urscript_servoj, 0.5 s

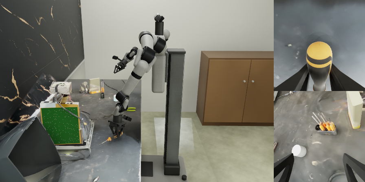R joints 44 56 58 -127 56 53 -51, 389 -361 201, 57 56 -60, 40 -83 -40, 76. L joints -31 80 -73 -87 -49 -13 -25, 289 467 32, 7 12 -99, -77 63 2, 30. Torso joints 705. Base. Camera 95 1886 842, 5 -94 -34, -100 -5 0
servoj([0.7687, 0.9837, 1.0111, -2.2228, 0.9726, 0.9207, -0.8941]) # right
rq_move(41) # right
servoj([-0.5416, 1.3972, -1.2717, -1.5101, -0.8591, -0.2296, -0.4282]) # left
rq_move(171) # left
set_torso([0.705])
set_base([0.000, 0.000, 0.0000])

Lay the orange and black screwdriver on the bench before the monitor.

servoj([-0.5198, 1.3770, -1.2582, -1.4730, -0.8694, -0.2368, -0.4116]) # left
rq_move(255) # left
set_base([0.000, 0.000, -0.0003])
